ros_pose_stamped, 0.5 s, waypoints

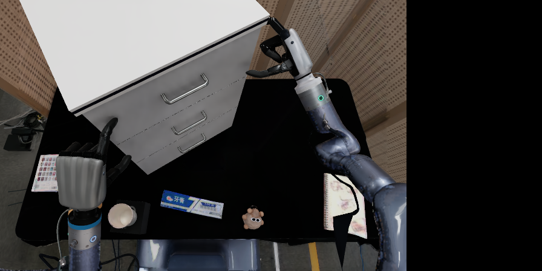R 587 -147 491, -8 99 11, 87 2 50, 93, tips -12 80 135, -17 157 142, -21 85 84, -35 80 71, -51 87 61. L 379 138 453, 83 -37 -43, 47 3 88, 91, tips -18 82 134, -12 158 137, 6 84 83, 22 84 71, 39 90 64. Camera 218 -34 886, 38 -1 -93, 0 -100 1
right_pose: {position: {x: 0.5871, y: -0.1466, z: 0.4915}, orientation: {x: -0.309, y: -0.593, z: -0.629, w: 0.397}}
right_gripper: {position: 0.0929}
right_thumb: {thumb_x: -0.0118, thumb_y: 0.0797, thumb_z: 0.1348}
right_index: {index_x: -0.0172, index_y: 0.1567, index_z: 0.1421}
right_middle: {middle_x: -0.0206, middle_y: 0.0849, middle_z: 0.0838}
right_ring: {ring_x: -0.0348, ring_y: 0.0803, ring_z: 0.0714}
right_little: {little_x: -0.0510, little_y: 0.0875, little_z: 0.0607}
left_pose: {position: {x: 0.3792, y: 0.1384, z: 0.4532}, orientation: {x: 0.654, y: 0.534, z: 0.240, w: 0.479}}
left_gripper: {position: 0.0907}
left_thumb: {thumb_x: -0.0177, thumb_y: 0.0822, thumb_z: 0.1337}
left_index: {index_x: -0.0124, index_y: 0.1582, index_z: 0.1368}
left_middle: {middle_x: 0.0062, middle_y: 0.0841, middle_z: 0.0833}
left_ring: {ring_x: 0.0224, ring_y: 0.0840, ring_z: 0.0708}
left_little: {little_x: 0.0394, little_y: 0.0900, little_z: 0.0637}

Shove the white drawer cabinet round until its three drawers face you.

right_pose: {position: {x: 0.5711, y: -0.1326, z: 0.4975}, orientation: {x: -0.284, y: -0.609, z: -0.619, w: 0.406}}
right_gripper: {position: 0.0951}
right_thumb: {thumb_x: -0.0117, thumb_y: 0.0800, thumb_z: 0.1345}
right_index: {index_x: -0.0170, index_y: 0.1576, index_z: 0.1419}
left_pose: {position: {x: 0.3772, y: 0.1584, z: 0.4572}, orientation: {x: 0.634, y: 0.549, z: 0.251, w: 0.483}}
left_gripper: {position: 0.0950}
left_thumb: {thumb_x: -0.0177, thumb_y: 0.0826, thumb_z: 0.1334}
left_index: {index_x: -0.0121, index_y: 0.1572, index_z: 0.1370}
